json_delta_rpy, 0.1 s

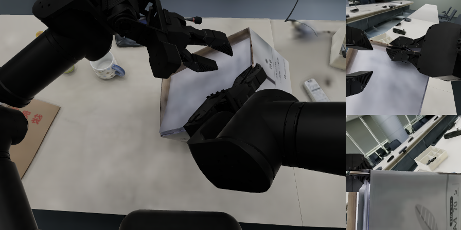R 427 -181 375, 76 -50 -41, 3 67 -75, 5. L 459 -101 383, 8 -80 -59, -25 56 -79, 45. Camera 149 -10 848, 33 4 -94, 2 -100 -3

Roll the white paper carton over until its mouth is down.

{"right": {"grip": 0.00}, "left": {"position": {"x": 4.9, "y": -7.9, "z": 4.0}, "rotation": {"roll": 2.1, "pitch": -3.8, "yaw": -0.5}}}
